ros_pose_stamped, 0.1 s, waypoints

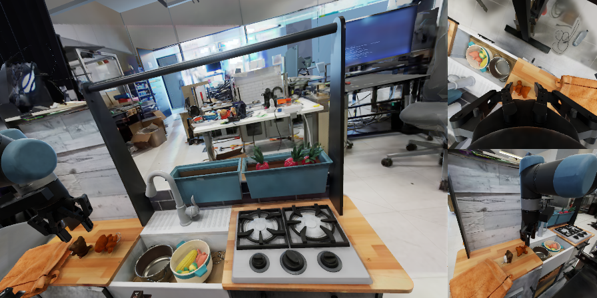R 578 185 251, -1 -14 -99, -49 86 -11, 50. Camera 282 -364 564, 90 24 -37, 17 -96 -21
pose: {position: {x: 0.5779, y: 0.1853, z: 0.2509}, orientation: {x: 0.255, y: -0.965, z: 0.065, w: 0.021}}
gripper: {position: 0.0502}

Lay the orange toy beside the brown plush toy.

finished: true
